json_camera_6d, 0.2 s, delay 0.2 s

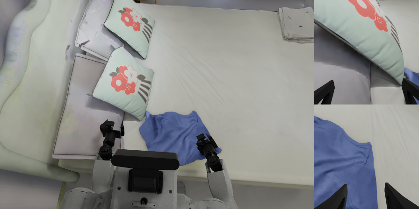R 272 195 1264, -11 -51 85, 86 -48 -18, 49. L -251 105 1267, 8 -70 71, 100 9 -2, 89. Camera 1434, 1 -41 -91
{"right": {"position": [0.272, 0.195, 1.264], "rotation": [-0.500, -0.716, -0.488, 0.860, -0.479, -0.179], "gripper": 0.049}, "left": {"position": [-0.251, 0.105, 1.267], "rotation": [0.054, -0.707, -0.705, 0.995, 0.093, -0.017], "gripper": 0.089}}

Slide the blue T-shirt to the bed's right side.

{"right": {"position": [0.296, 0.239, 1.284], "rotation": [-0.843, -0.471, -0.261, 0.523, -0.832, -0.186], "gripper": 0.050}, "left": {"position": [-0.250, 0.106, 1.269], "rotation": [0.054, -0.707, -0.705, 0.995, 0.093, -0.017], "gripper": 0.089}}
